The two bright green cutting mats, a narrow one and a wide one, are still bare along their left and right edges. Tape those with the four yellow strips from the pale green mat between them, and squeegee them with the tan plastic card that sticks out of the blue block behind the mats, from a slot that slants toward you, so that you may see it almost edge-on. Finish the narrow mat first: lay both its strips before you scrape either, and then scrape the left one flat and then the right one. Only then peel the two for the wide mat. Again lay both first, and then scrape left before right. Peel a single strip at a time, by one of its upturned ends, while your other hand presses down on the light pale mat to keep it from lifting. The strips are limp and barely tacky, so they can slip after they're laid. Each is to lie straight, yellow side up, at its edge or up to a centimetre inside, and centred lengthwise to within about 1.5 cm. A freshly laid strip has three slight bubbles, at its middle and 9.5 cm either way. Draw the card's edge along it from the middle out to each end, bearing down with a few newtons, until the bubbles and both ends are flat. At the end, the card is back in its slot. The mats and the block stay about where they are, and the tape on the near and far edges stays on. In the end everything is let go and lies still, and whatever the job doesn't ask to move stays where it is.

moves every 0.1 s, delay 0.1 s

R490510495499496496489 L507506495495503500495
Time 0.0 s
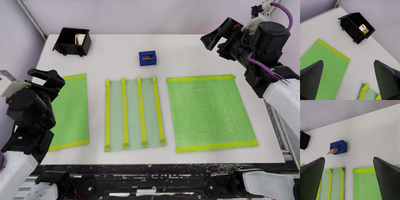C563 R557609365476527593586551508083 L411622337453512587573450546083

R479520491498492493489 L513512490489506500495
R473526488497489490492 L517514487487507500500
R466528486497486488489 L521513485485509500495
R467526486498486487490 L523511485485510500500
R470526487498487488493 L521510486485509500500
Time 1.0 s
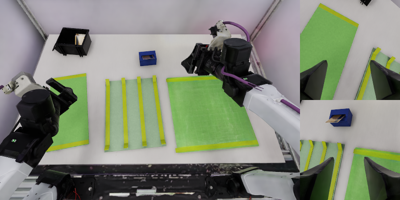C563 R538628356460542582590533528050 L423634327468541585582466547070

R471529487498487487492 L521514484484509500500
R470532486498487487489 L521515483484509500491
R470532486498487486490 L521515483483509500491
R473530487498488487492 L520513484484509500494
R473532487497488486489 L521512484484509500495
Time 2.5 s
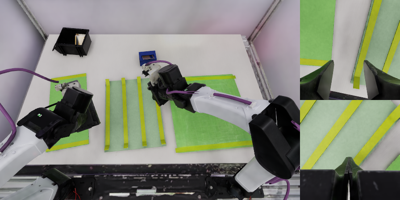C563 R504665338450572547572505569000 L445654309489585552595494530048

R496492506504499498500 L520510484485508499500
R496489508504500499500 L520510483485508499491
R495489508504500500500 L518508483486507499491
R495489507503500500500 L520508484486508499494
R495490506503500501500 L515506487489506499500
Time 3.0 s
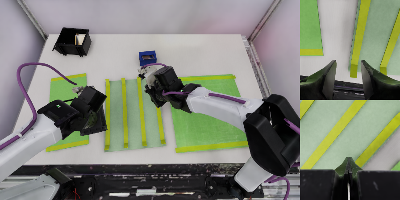C563 R503666338451574547571502570000 L452660303494593535598499520040

R496494503 L512504488490505499500
R498499500 L511502490491504499500
L511502491492505500500
L510502491492505500500
L509501491493504500500
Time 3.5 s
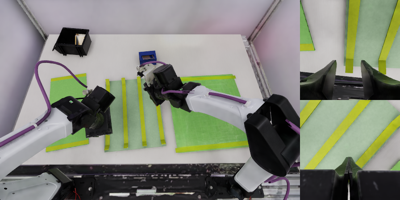C563 R502664339451572548571501570000 L456663299495597525599501515040

L509500492493504500500
L509501492493504500500
L507501493493504500500
L505499494495503500500
L503497495497503500500
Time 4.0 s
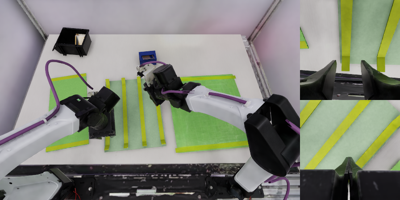C563 R502664339451572548571501571000 L459665297496598519599502512040

L502496496498503500500
L502495497498502500500
L502495497
L501496498
L500498498
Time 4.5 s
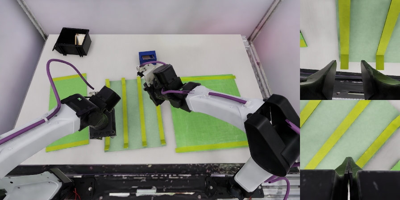C563 R502664339451572548571501571000 L459664297497598517599501511040

L499500498
hold
hold
hold
hold
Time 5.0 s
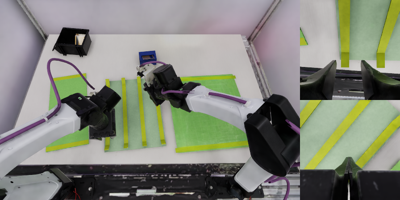C563 R502664339451572548571501571000 L459664296496599516599502510040

hold
R498510497 L499505491496501500500
R496520494 L497510481492501499500
R496520494 L497510482492501499500
R500527491 L495516478491500500500
R502526493498501498500 L493519477491500501500
R504521495 L493519479492500501500
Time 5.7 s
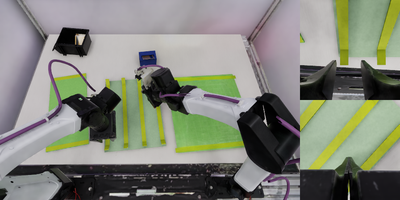C563 R500667339449571548570501572000 L459666293498599511600501509040

R504520495 L495519485494500501500
R505519495 L498518491
R505518495 L499519493
R505518495498502498500 L498518494
R506518494498502498500 L498514495
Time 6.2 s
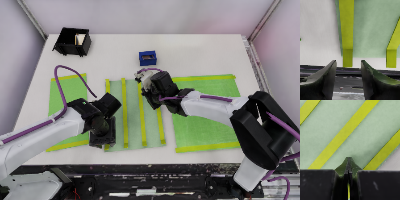C563 R499671339449571549570501572000 L458670289497600505600503508040

R506518494498502498500 L499510497
R506519494498502499500 L499508497
R506519494498502498500 L498507496
R507518493497502498500 L497507495
R508518492496502497500 L497507495
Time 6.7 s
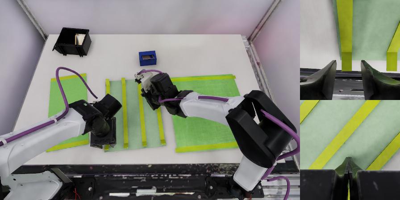C563 R499673340448569550570500572000 L459672289497600506600502508040

R509518490496502497500 L497506495
R509518490495502497500 L499503498
R509518490495502496500
R510518490495502496500
R510518490495501496500
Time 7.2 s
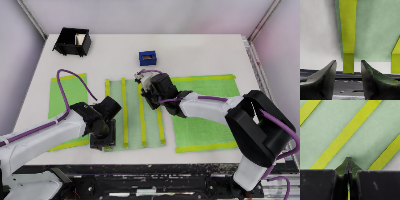C563 R498673340448568551570500571000 L458673288497600505600503508040

R509518489495501496500
R510518489495501496500
R510518489494501495500
R510518489494501495500
R510518489494501495500
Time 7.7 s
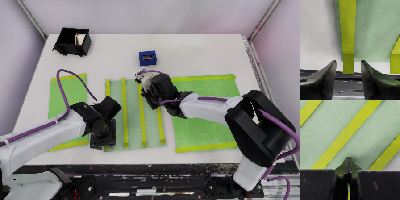C563 R498673341447567552570500571000 L458673288497600505600502508040

R510518489494501495500
R510518489494501495500 L499500499500500500466
R510517489494501495500 L499500499500500500466
R510517489494500495500 L499500499500500500477
R510517489494500495500 L499500499500500500491
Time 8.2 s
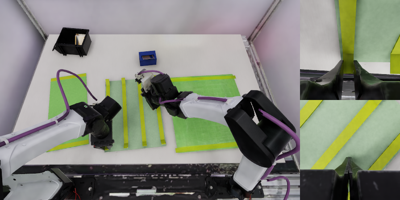C563 R498673341447567552571500571000 L458673288497600505600502508016

R510517489494500495500 L499500500500500500491
R510517489494500495500 L499500499500500500491
R510517489494500495500 L500495500
R510517489494500495500 L500490500
R510517489494500495500 L499480503503500500490
R510517489494500495500 L500470508506500500490
R510518489494500495500 L499453517513499501490
R510517489494500495500 L499442524519499502490
R510517489494500495500 L498436532523499502490
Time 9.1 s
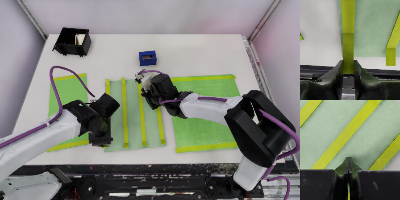C563 R498673341447567552571500571000 L458667291497599512600502509016

R510517489494500495500 L496435536525500503490
R510517489494500495500 L496436547528500503490
R510517489494500495500 L495438553529500504490
R510517489494500495500 L495437557530501504490
R510517489494500495500 L493435559531501505490
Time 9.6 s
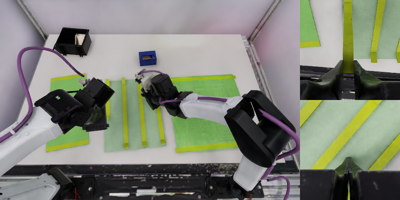C563 R498673341447567552571500571000 L457646304495592539599501510016

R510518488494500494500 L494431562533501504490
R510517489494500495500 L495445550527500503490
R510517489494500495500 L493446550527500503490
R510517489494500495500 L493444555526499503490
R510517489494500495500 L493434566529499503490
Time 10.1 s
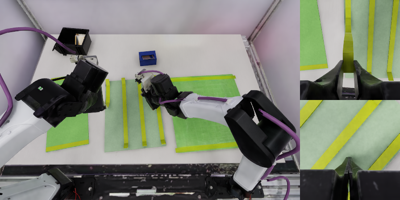C563 R498673341447567552571500571000 L456631319494579561600502508016

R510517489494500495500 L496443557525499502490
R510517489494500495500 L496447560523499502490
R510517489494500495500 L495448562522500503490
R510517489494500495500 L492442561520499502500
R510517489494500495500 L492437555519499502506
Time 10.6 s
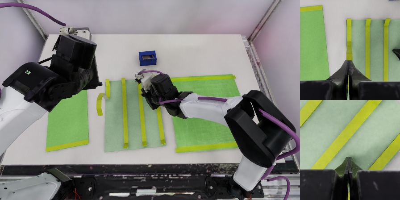C563 R498673341447567552571500571000 L454617337492565576600501509000

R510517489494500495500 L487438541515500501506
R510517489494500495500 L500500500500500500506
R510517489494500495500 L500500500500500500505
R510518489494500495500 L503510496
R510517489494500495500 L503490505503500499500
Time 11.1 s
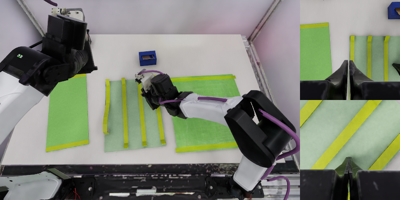C563 R498673341447567552571500571000 L451611344490561578599503511003

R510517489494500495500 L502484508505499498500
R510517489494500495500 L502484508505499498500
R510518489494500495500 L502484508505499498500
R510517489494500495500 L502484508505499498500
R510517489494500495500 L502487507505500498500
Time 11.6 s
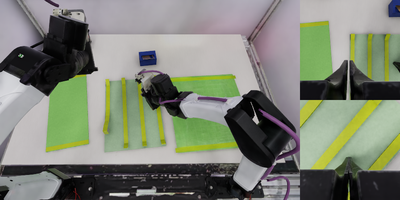C563 R498673341447567552571500571000 L452610344490561579599503510003

R510517489494500495500 L501492506503500499500
R510517489494500495500 L501497505
R510517489494500495500 L501498504
R510517489494500495500 L502498503
R510518489494500495500 L501498502
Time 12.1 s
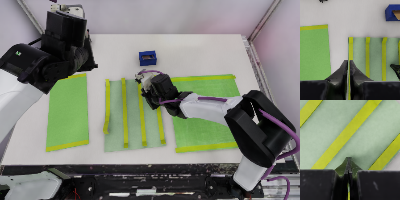C563 R498673341447567552571500571000 L452608345491559580599501510003

R510517489494500495500
R510517489494500495500
R510517489494500495500
R510517489494500495500
R510517489494500495500
R510517489494500495500 L496510488499500500508
R510517489494500495500 L493520477498500500508
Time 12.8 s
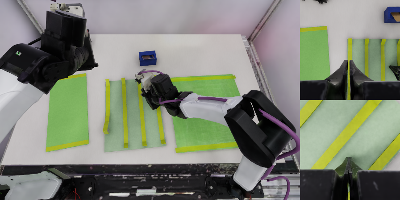C563 R498673341447567552571500571000 L452607346491558581599501510004

R510517489494500495500 L490530467497500500506
R510517489494500495500 L491522471
R510517489494500495500 L493518472499500498509
R510517489494500495500 L494521472499499497508
R510517489494500495500 L492532465497499498506
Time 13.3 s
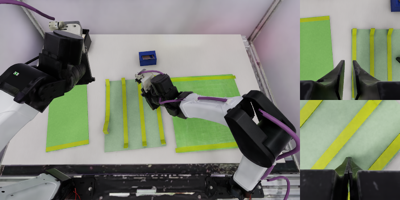C563 R498673341447567552571500571000 L449615337491561579599502510016

R510517489494500495500 L494526471497500498500
R510517489494500495500 L494524472498499498509
R510517489494500495500 L493525471498499498509
R510517489494500495500 L492534464496499498506
R510517489494500495500 L493527471497499499500
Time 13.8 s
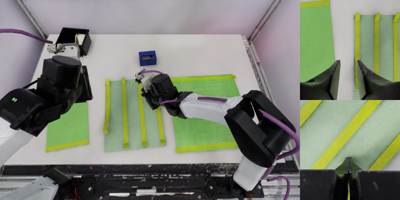C563 R498673341447567552571500571000 L446624326492563577600501509027

R510517489494500495500 L492526472497499499508
R510517489494500495500 L491529470496499499508
R510518489494500495500 L488538464495499500506
R510518489494500495500 L491529471496499500500
R510517489494500495500 L491530471496498500505
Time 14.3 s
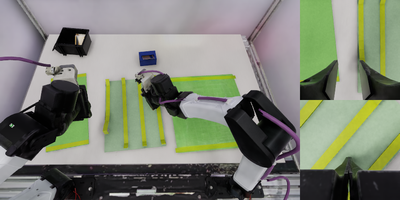C563 R498673341447567552571500571000 L444633315495565576600498508035

R510517489494500495500 L490534470495498501505
R510517489494500495500 L488542465494498502500
R510517489494500495500 L488535470495498502500
R510517489494500495500 L488530475496497502500
R510517489494500495500 L488528479496497503500
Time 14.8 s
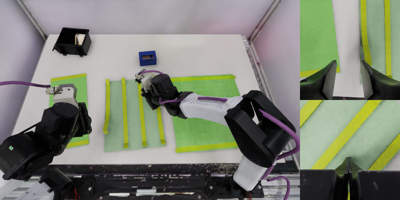C563 R498673341447567552571500571000 L443641306497565576600496507039

R510517489494500495500 L489530479496497504500
R510517489494500495500 L489528479496497504500
R510517489494500495500 L489525482496497504500
R510517489494500495500 L488522484496497504500
R510517489494500495500 L488521486496497504500
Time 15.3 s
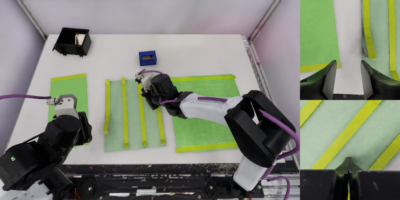C563 R498673341447567552571500571000 L442647302498565576600495507039

R510517489494500495500 L489521486496497504500
R510518489494500495500 L489521486496497504500
R510517489494500495500 L489521486496497505500
R510517489494500495500 L489519488496497505500
R510517489494500495500 L489516490496498505500
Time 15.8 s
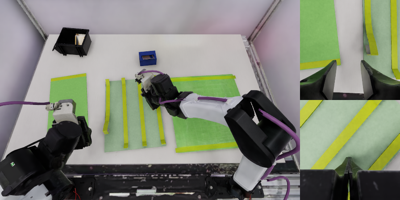C563 R498673341447567552571500571000 L442649299498565576600494508039

R510517489494500495500 L489515492496497505500
R510517489494500495500 L489514492496498505500
R510517489494500495500 L489514492496498505500
R510517489494500495500 L489514492496498505500
R510517489494500495500 L490512493496498505500
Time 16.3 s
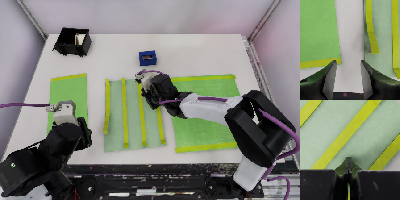C563 R498673341447567552571500571000 L441650298497565576600495508039

R510517489494500495500 L493508495498498503500
R510517489494500495500 L496503498
R510517489494500495500
R510517489494500495500
R510517489494500495500
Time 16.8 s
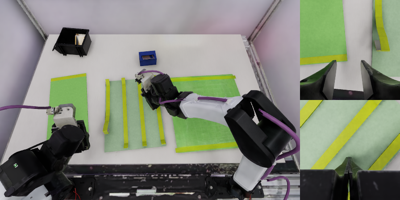C563 R498673341447567552571500571000 L438653297493567574599499510039

R510517489494500495500 L502499501
R510517489494500495500 L502499501
R510517489494500495500
R510517489494500495500
R510517489494500495500 L514502501503500500500
R510517489494500495500 L526505501506500501500
R510517489494500495500 L536508501509500501500
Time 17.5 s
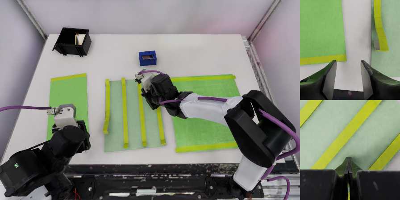C563 R498673341447567552571500571000 L441653296494566575600499509039

R510517489494500495500 L537510504512497500500
R510517489494500495500 L534507508514493498500
R510517489494500495500 L533503510516492496500
R510517489494500495500 L523499510513492494500
R510517489494500495500 L516497513511493493500
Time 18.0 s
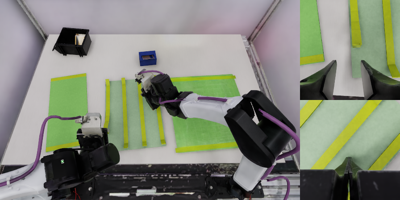C563 R498673341447567552571500571000 L454660295493560580600507504039

R510517489494500495500 L511495516509494492500
R510517489494500495500 L506499519507496495500
R510517489494500495500 L502505519505497498500
R510517489494500495500 L499506519504498500500
R510517489494500495500 L501505517504500501500
